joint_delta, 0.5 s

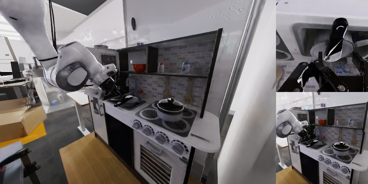R joints -7 20 5 -143 -4 204 -3, 621 3 139, 67 4 -75, -6 100 0, 63. Camera 281 -414 324, 75 60 -29, 62 -78 -1

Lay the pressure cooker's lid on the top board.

R525597484585522515488501
